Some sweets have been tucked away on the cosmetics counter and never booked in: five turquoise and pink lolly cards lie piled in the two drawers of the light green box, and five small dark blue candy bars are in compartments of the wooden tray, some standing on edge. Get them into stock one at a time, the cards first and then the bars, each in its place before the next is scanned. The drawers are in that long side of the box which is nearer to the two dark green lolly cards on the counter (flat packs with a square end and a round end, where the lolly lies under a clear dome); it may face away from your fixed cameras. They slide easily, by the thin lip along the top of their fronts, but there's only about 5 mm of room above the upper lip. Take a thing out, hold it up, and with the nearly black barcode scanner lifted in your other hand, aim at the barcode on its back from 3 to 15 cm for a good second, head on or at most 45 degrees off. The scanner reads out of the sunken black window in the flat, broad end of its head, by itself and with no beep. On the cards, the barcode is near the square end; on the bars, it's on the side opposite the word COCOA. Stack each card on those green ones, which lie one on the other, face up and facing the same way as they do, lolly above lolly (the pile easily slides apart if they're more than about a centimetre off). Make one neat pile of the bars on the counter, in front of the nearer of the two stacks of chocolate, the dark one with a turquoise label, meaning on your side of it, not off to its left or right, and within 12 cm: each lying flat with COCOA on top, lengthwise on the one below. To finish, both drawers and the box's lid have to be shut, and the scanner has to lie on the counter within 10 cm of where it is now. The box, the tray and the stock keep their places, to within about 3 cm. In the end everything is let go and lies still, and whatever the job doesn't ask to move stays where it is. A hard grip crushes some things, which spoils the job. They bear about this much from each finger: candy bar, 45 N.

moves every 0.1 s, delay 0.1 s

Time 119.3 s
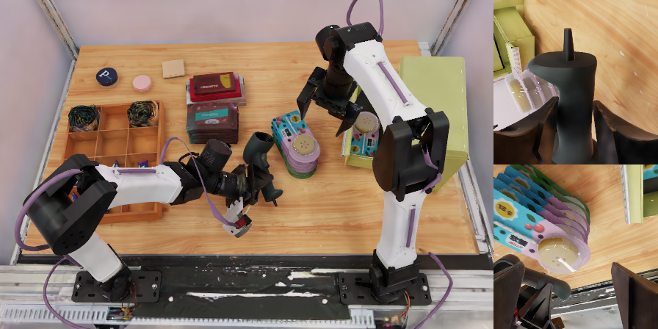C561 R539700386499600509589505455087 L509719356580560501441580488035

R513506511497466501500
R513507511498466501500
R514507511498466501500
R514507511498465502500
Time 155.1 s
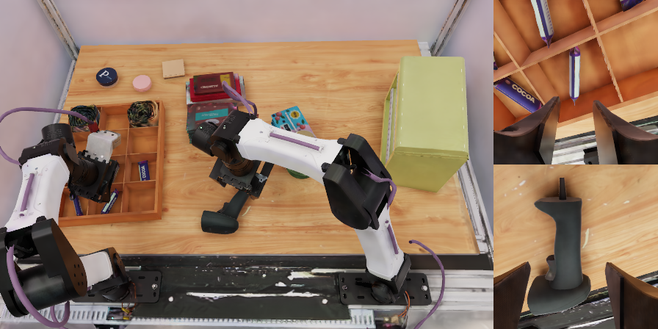C561 R490721351512597522589499455075 L407723349514595529594496465034

R497538502 L497530510503500501500
R495536503 L497527511503500501500
R495528503 L496516512504500501500
R496521502 L497508511504500501500
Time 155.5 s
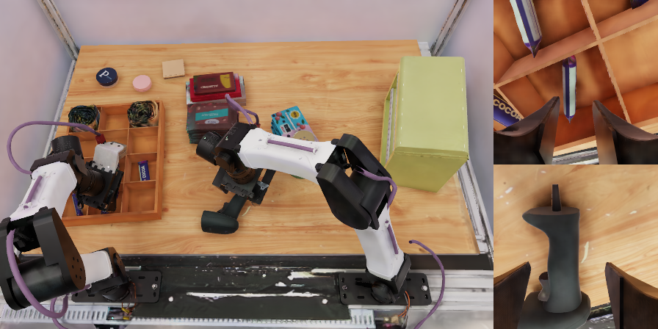C561 R489728352510597523589502455075 L407731349514595529594496465034

R499518501 L497503510503501501500
R502517499499499497500 L498502507
R503517498498499496500 L499502505
R504516497498499496500 L499502504
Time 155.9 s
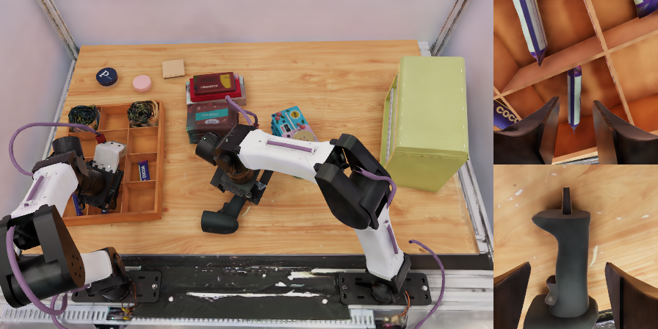C561 R488729353508597524589504455075 L406732351514594531594498465034

R503514498498499496460 L499502504501500500475
R503509498499499498460 L499500503501500500475
R501503499500500499460 L500500502501500500483
R501499500500500500463
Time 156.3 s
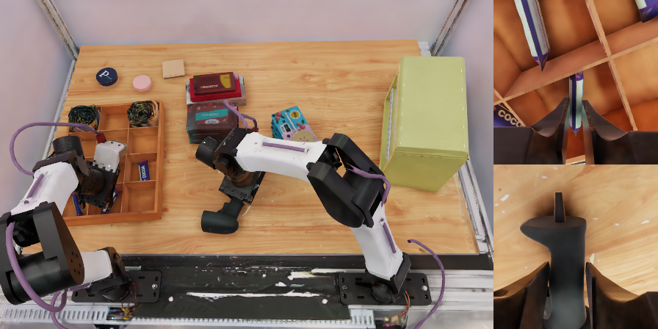C561 R489733352511597523589500455035 L406732352514594531594498465013

R501499500500500500465
R501499500500500500465
R501499500500500500465 L500500500500500500505
R501483500 L500482499500500500490
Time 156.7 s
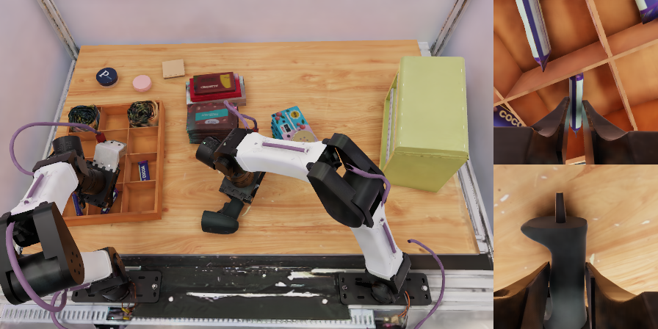C561 R489733352511597523589500455035 L406732352513594531594498465013

R501467500 L500464499
R501451500 L501445499
R499436501 L500431502
R505441495504503505490 L516444495499498495490
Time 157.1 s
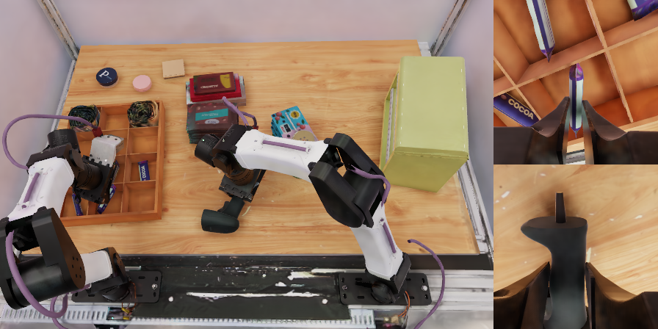C561 R489727352512597522589499455035 L406721353513594533594499465013

R515449488507507507490 L533463488496496490490
R523458481508509509490 L546479483494494485490
R524466479510512510490 L553486483494492482490
R518473481511513512490 L553485488497489482490
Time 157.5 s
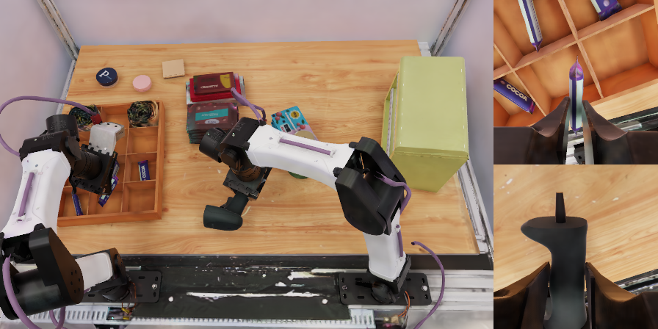C561 R495717347510596525587504451035 L415713351520593530594491467013

R515479483511514513490 L554485491498488482490
R506483491510512512490 L542488493498490485490
R504482495511513513490 L542494492497489485490
R504482496512513514490 L543499492496489485490
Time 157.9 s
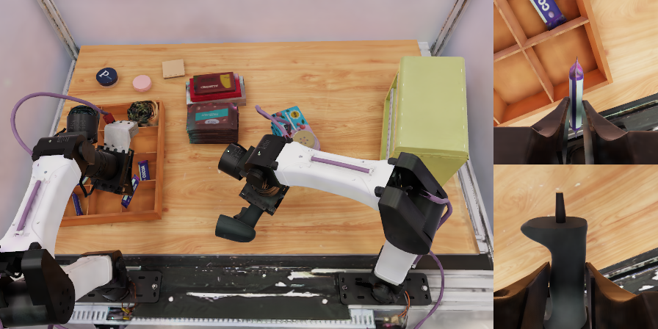C561 R502715340507595530582512444035 L428711350529591531594479474013

R509483493512514515490 L550502492496489484490
R506481495511512513490 L541499496499491487490
R506480500512512515490 L539501499499489486490
R506482503512512515490 L540504501500489486490
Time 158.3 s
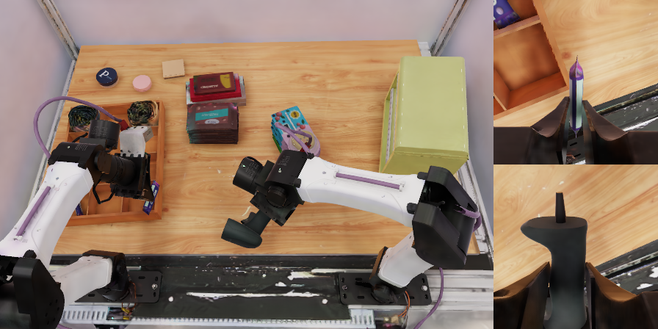C561 R506713337502593537576522439035 L440713347536589529593468481013

R513486502512513515490 L547508499499489484490
R508484504511511513490 L539505501500491487490
R505483509512511515490 L539504504501490486490
R505486512513511515490 L540505506502489485490
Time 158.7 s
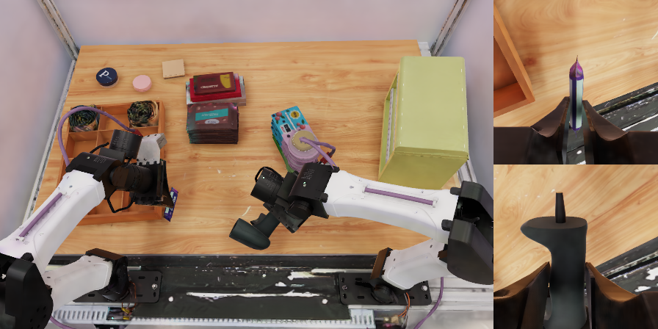C561 R512712335499590543569532435035 L451717344543586528590459488013

R510490513514512516490 L546510504501489483490
R506488512512510514490 L537506505501490486490
R504490518514510516490 L537506509502489485490
R502495524515510517490 L539509512502489484490
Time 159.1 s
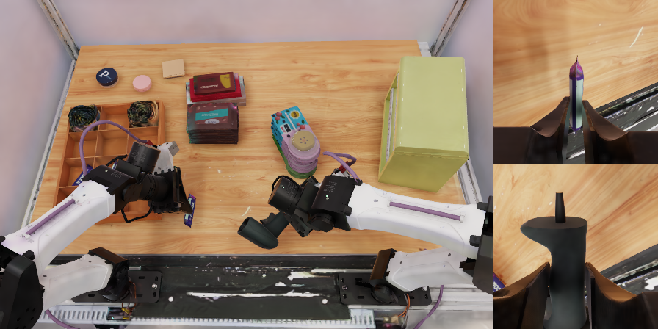C561 R518713335495586550562542434035 L462722343550581530586449495013

R505501526516510517490 L541516509501490484490
R507505531519510518490 L532519510502491487490
R505505537522509520490 L523516514504492490490
R498498532519506517490 L515513517506493492490
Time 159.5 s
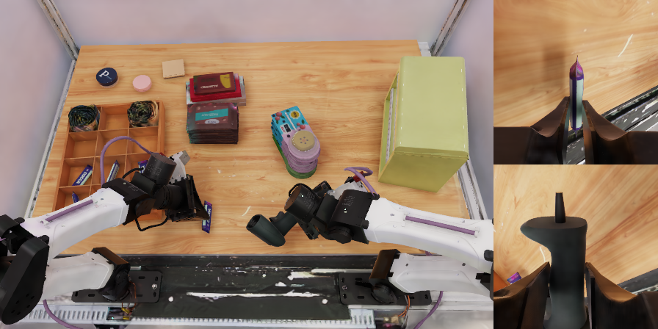C561 R525721339492580559553554434035 L470731341556577529581441502013

R490486527515504514490 L511513516506495494490
R481474522512502512490 L508507514506497496490
R481474519510502511490 L503506508504497498490
R486478516508502509490 L499506504502498501490
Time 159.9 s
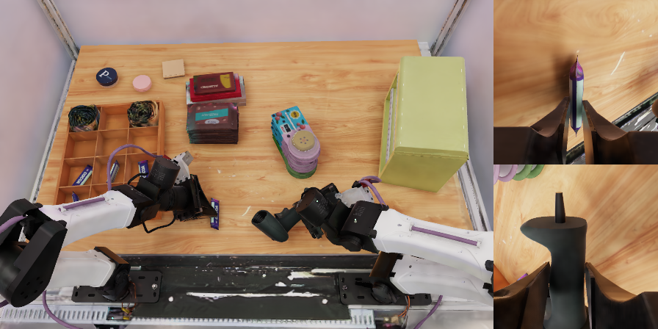C561 R525723342488576564549561437035 L474733344561572534576435501013

R488480514508502508490 L497506501501498502490
R490481513507502507490 L496506501501498503490
R492484510505502505490 L496506500501498503490
R494488507503502504490 L496506500501498503522
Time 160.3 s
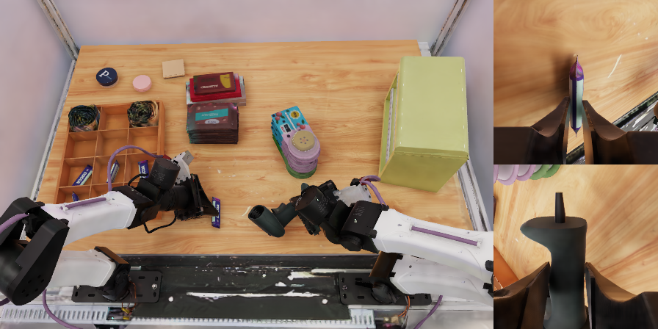C561 R523720345486572568545566440035 L474733345561571535575434501012

R496491504502501503490 L495506500500499503522
R498496502 L495506500500499503520
L496504499
L495504499499500503500
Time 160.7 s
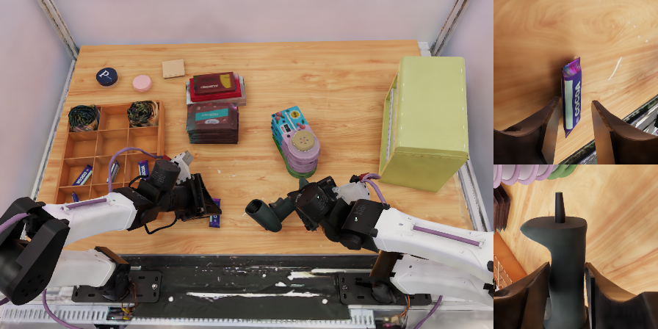C561 R522717346485570570543568441035 L474733345561571536576434501032

R501501498 L495504499499500503500
R500501498 L496504499499500503500
L490501498499500503500
R501502498 L484498497
R501502499 L480493497
R500502498 L479488497
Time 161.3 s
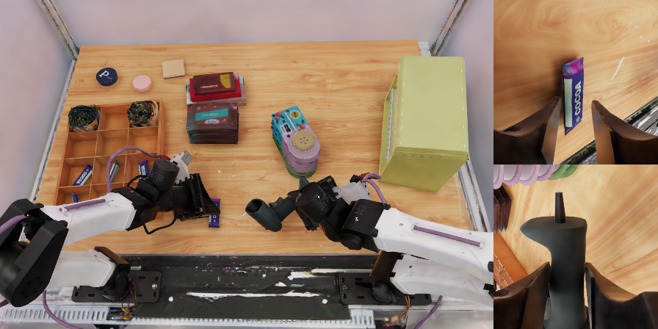C561 R522717346485570570543568441035 L471733345558572537577437501032

R501502499 L486481495499501501517
R501502499 L495474496500502501517
R501502499 L502475498501503499512
R500502499 L508478502503501504500
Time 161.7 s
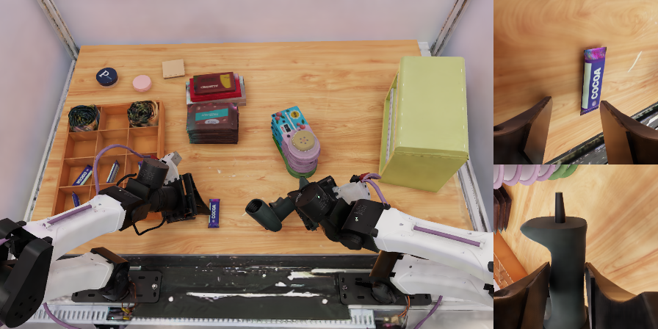C561 R522717346485570570543568441035 L464733343552578535582443504049

R501502499 L515478507507500508500
R501502499 L519477509510500513500
R500502499 L521476512511497515500
R500502499 L518479514511494516500
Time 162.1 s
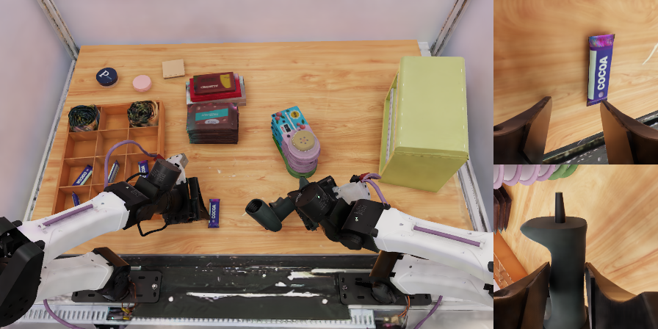C561 R522717346485570570543568441035 L466732341538585536592460497049

R500501499 L517480515512492516500
R500501499 L516481514512491516500
R500501499 L517481514512490516500
L517481513512490515500
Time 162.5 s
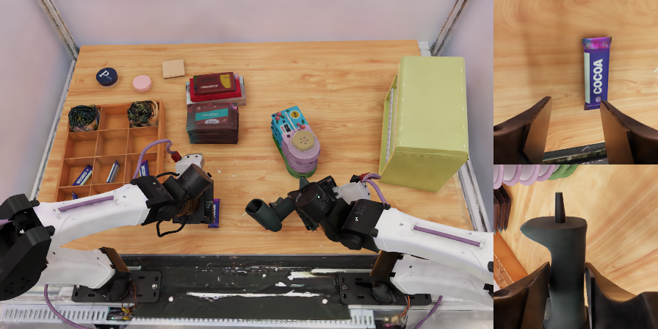C561 R522717346485570570543568441035 L467731342515589544599486494049

L517482512511491513500
L514483511509491506500
L512484510507492499500
L512485508505493493500
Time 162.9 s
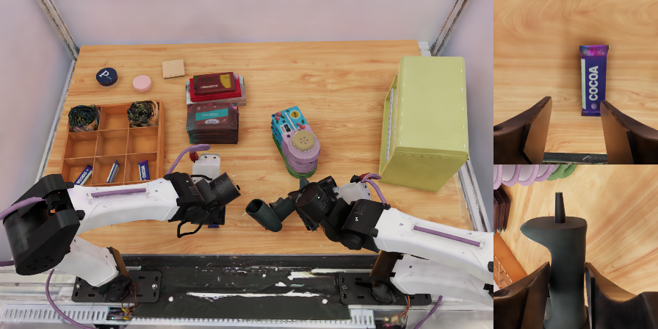C561 R522718346485570570543568441035 L467730343497586551600506497049

L515485507504495491500
L518485506503496489500
L519486506503496489500
L519486506502497489500
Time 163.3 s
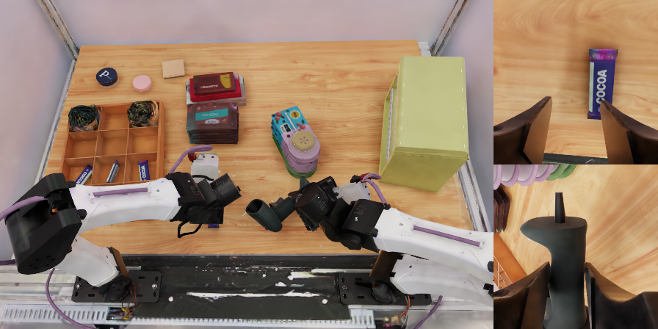C561 R522718346485570570543568441035 L467729344495585552600506500049

L516488504502498491500
L512492502501499493500
L508496500500500495500
L505499499
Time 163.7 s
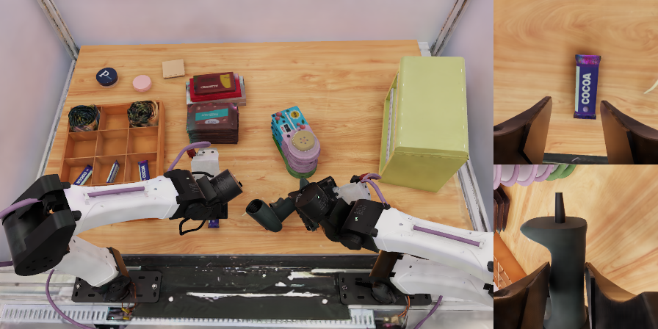C561 R522718346485570570543568441035 L470726345499584554600499503049

L503501499
L502501499
hold
hold
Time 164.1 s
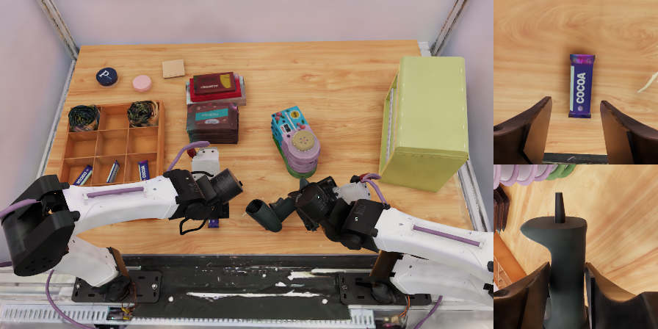C561 R522718346485570570543568441035 L471726345501584553600497502049

hold
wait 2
L502505501500502501500
L505510501500503501500
L505510501500503501500
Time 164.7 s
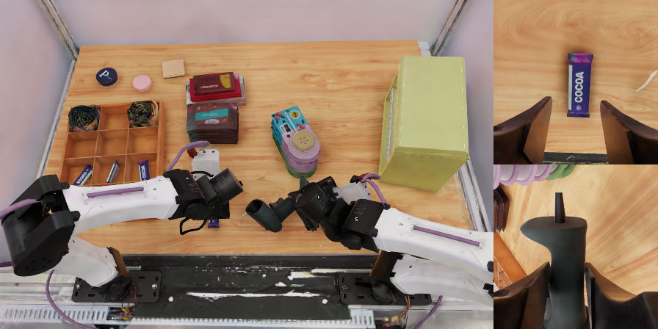C561 R522718346485570570543568441035 L472726345503584554600496501049

L502511500500502502500
L499511498499502503500
L497511497498501504500
L496511496498501504500
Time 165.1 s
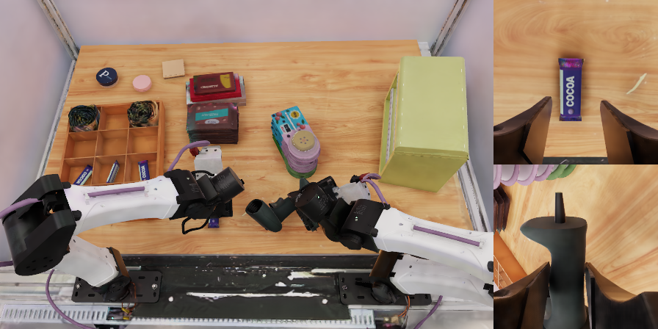C561 R522718346485570570543568441035 L474726346505583555600494501049

L495511496498501505500
L495516497498501504500
L496521497499501503500
L496523498
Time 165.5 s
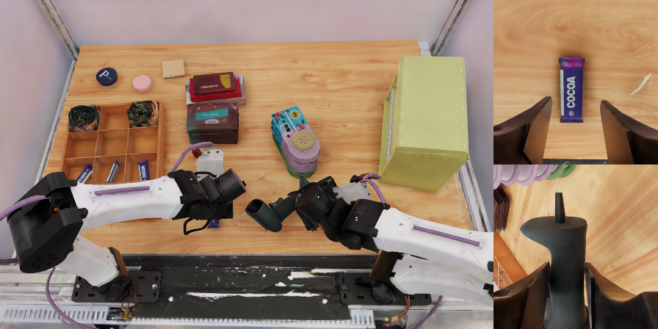C561 R522718346485570570543568441035 L474729346503584554600496500049

L496523498
L498515500
L500508500
L500504500
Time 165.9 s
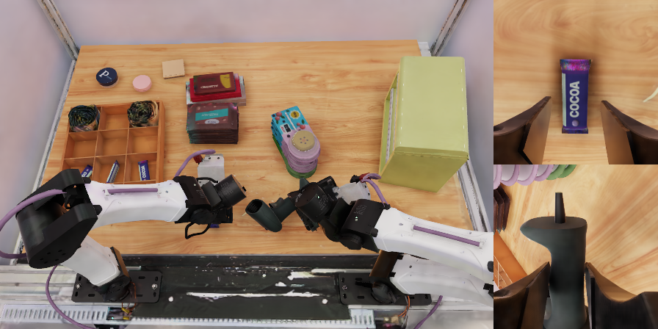C561 R522718346485570570543568441035 L473734345502585553600497500049

L498504499
L496504499
L496504498
L495504498499500501470
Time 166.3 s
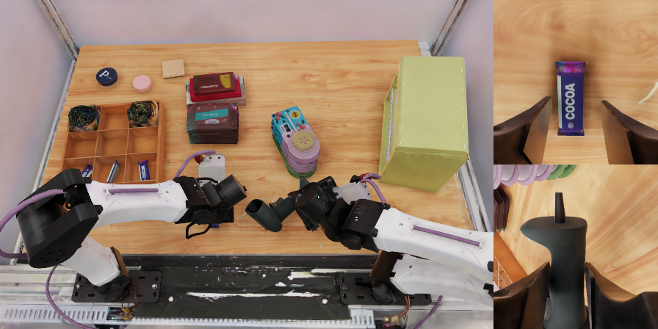C561 R522718346485570570543568441035 L474734346503584554600497499049

L497503499500500501470
L498501499500500501479
L499500500500500500495
L499500500500500500495
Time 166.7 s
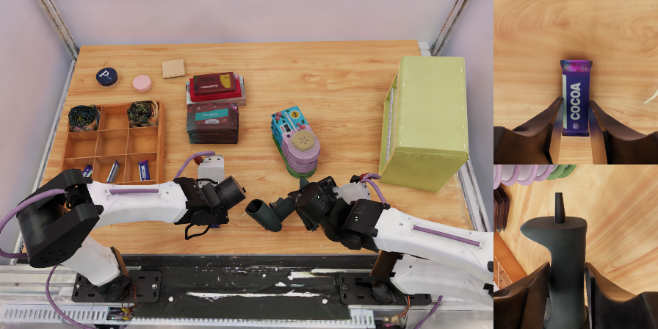C561 R522718346485570570543568441035 L473735345503585553600497499025

L499500500500500500495
L500483500499500499490
L500465500
L505449502495500492490
L514435506492499484490
L518430508488499479490
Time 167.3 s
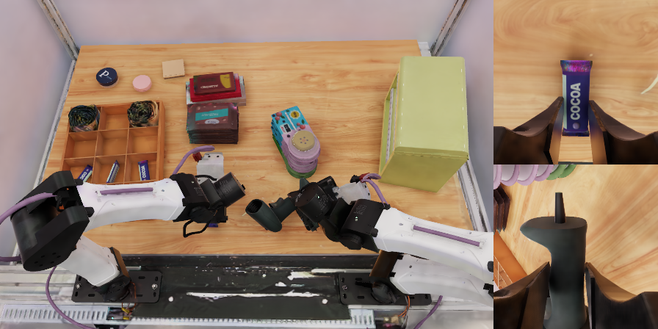C561 R522718346485570570543568441035 L475726345507586551600493499025

L515433507485499478490
L515437503484501479490
L516438499483502478490
L517438497484503478490
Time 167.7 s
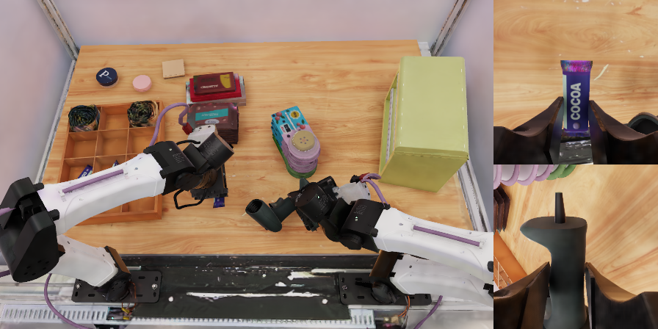C561 R522718346485570570543568441035 L479710350522589540596474505025

L518438496485503478490
L513454494489503484490
L508471493492503489490
L504485493495502494490
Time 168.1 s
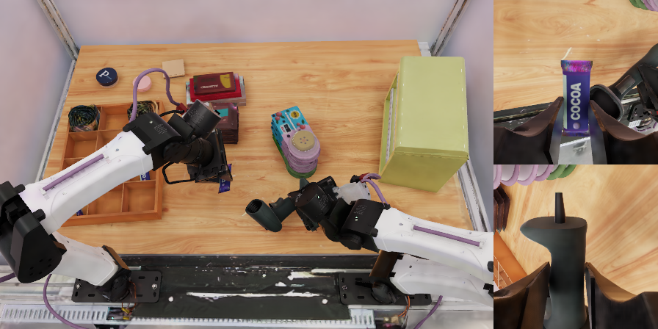C561 R522718346485570570543568441035 L483697350537588531591459507025

L502489496497501496490
L502489499499500497490
L502488501500500497490
L502488502500500497490
